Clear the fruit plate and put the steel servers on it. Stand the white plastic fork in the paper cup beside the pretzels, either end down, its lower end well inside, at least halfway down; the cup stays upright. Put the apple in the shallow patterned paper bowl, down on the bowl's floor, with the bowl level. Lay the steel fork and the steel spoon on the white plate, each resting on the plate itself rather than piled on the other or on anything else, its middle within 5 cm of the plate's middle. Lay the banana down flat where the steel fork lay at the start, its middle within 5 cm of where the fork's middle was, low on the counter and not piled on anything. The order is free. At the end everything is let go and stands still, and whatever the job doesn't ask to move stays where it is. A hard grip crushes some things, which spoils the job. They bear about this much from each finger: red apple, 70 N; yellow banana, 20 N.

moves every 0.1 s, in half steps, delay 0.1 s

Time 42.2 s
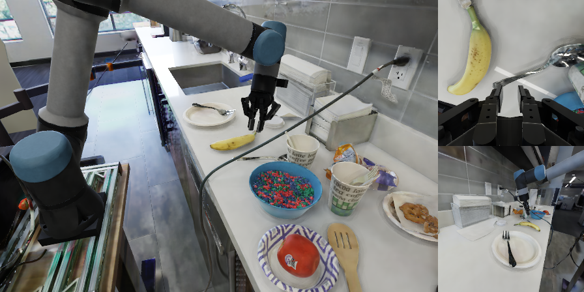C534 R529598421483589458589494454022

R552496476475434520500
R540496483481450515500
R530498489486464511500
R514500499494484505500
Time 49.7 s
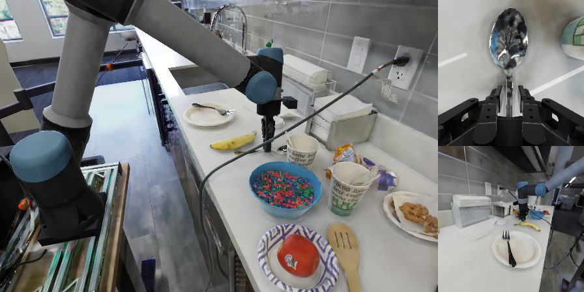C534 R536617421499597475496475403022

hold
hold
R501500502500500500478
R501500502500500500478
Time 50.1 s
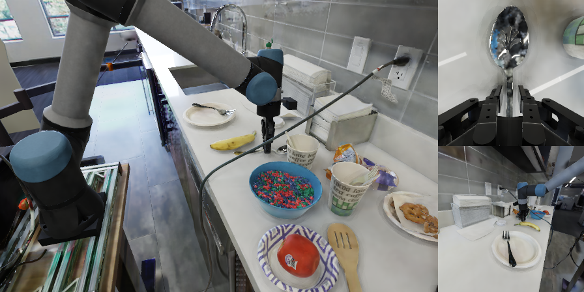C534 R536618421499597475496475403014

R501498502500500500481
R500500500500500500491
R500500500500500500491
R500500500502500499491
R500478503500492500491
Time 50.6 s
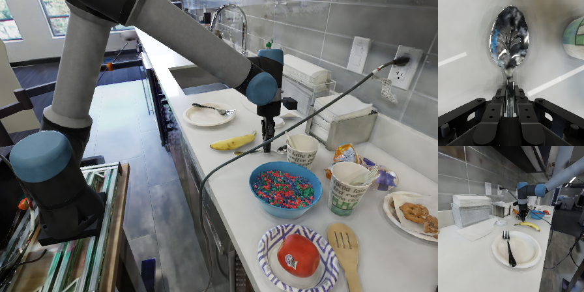C534 R536618421499597476496475403009

R500458503500484500491
R494428518500486500491
R490414532502494499491
R473402568
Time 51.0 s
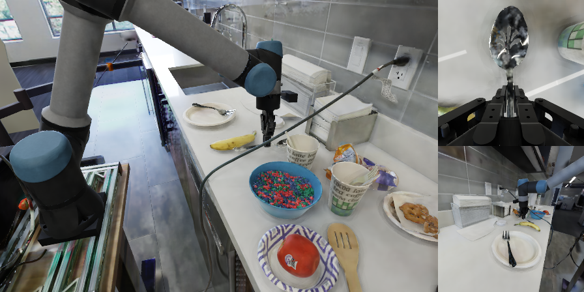C534 R534606425500597476503476403009

R459400590
R431424609500514500491
R416448612501528502491
R400474614503538503491
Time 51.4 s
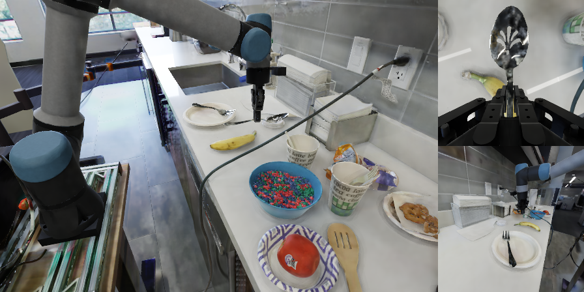C534 R524596441497597476496475403009

R396480613503538503491
R393484612503538503491
R394484611503538503491
R394486611503538503491
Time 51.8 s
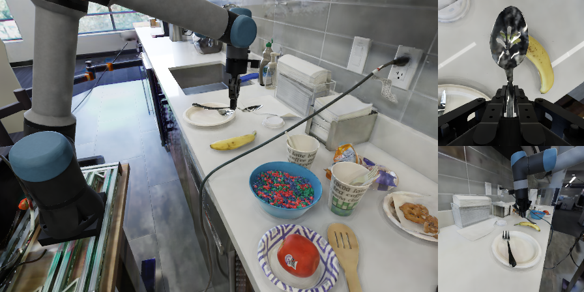C534 R505593461488597478473476407009

R394488611501538504491
R406502609501536504491
R421512605503536503491
R451524583503526503491
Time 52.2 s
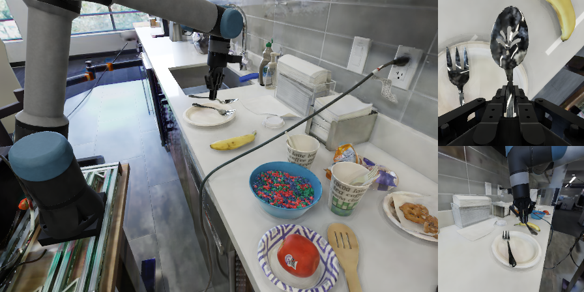C534 R487594481481597483453476415009

R472524561501520502491
R494516531500508500491
R496504514
hold
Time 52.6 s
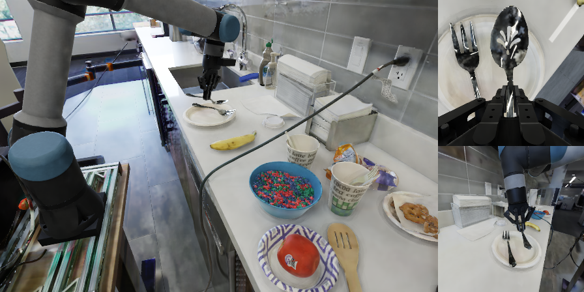C534 R484597488479597485446476420009

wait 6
R501518502
R503538500
R500560500
R499566498500502503491
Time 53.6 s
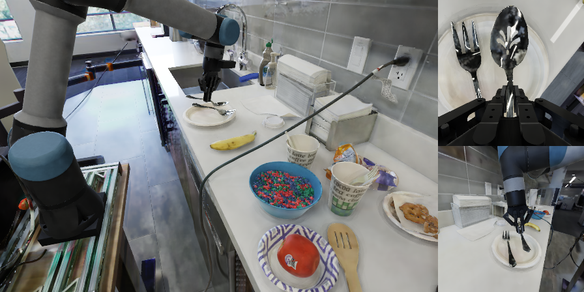C534 R484603489480597485446476420009

R497562497
R499552496
R499542496
R499540496
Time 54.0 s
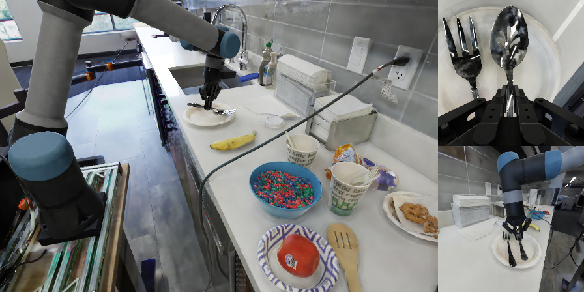C534 R484610489479597486445476420009

R498530494
R498522494
R498510494498500501519
R498506494498500501519
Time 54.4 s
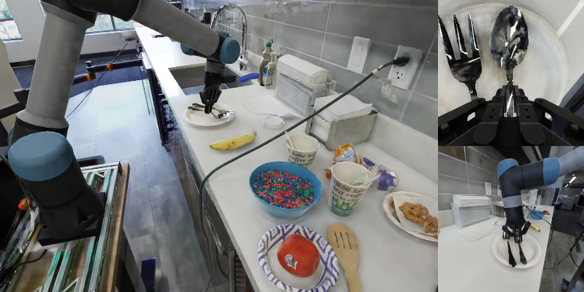C534 R484613489479597486445476420009

R498506494498500501519
R498506494498500501508
R499506496
R497506497
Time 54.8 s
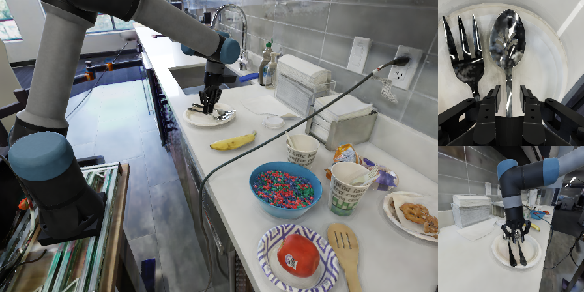C534 R484613489479597485445476420028

R497504497
hold
R504480502
R509458505
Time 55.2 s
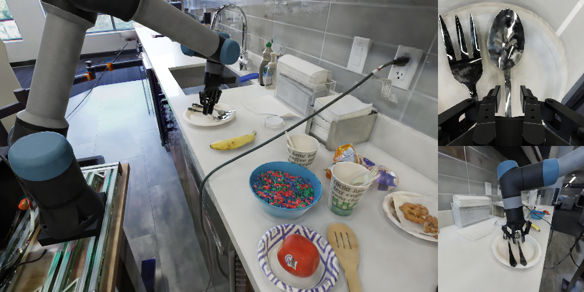C534 R484614488478596485445475420028

R517420512
R524398517
R529380520
R528382519
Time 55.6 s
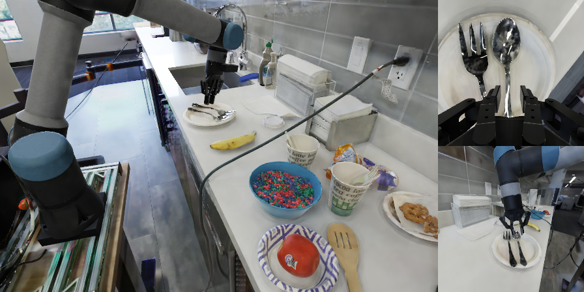C534 R488596491478596484446474420028

R524404514
R519426511
R512460506
R505478503
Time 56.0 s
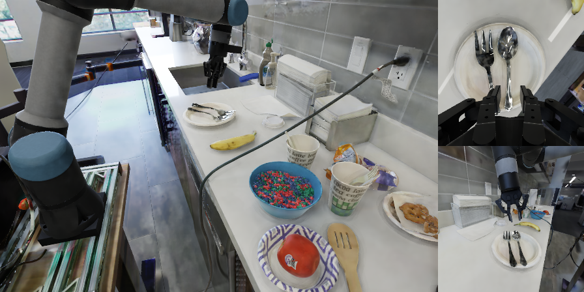C534 R490585493478596484446475420028

R503492500
R503492500
R503494500
R501496502
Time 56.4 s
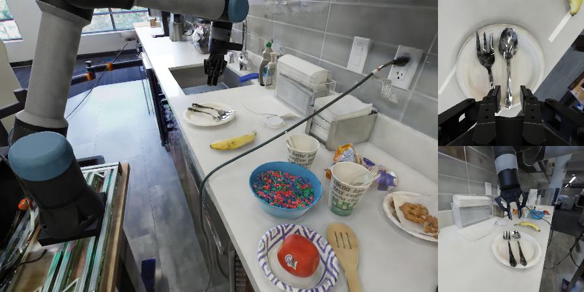C534 R490584493478596485445475420028

hold
hold
hold
hold
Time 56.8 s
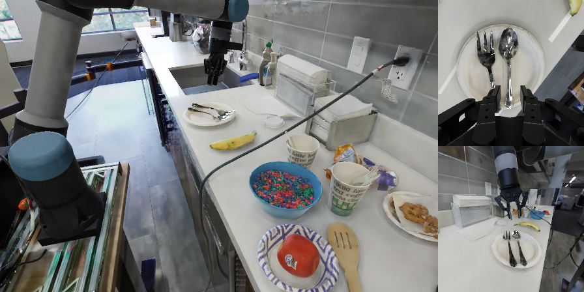C534 R491584493479596485445475420028

hold
hold
hold
hold
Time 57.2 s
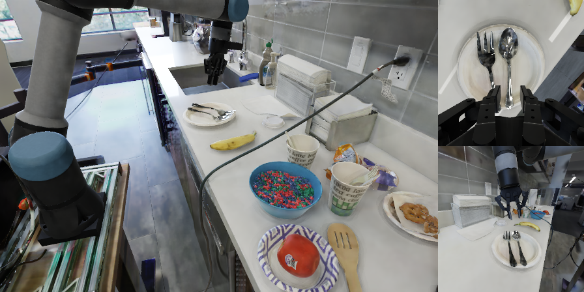C534 R491584493479596485445475420028

hold
hold
hold
hold
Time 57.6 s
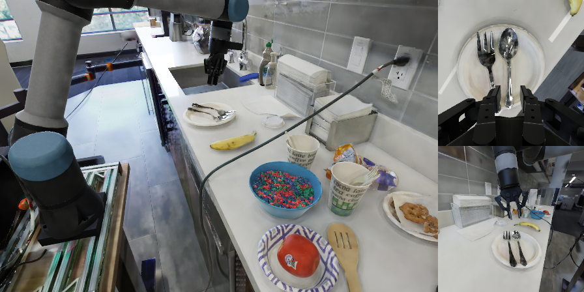C534 R491584493479596485445475420028

done
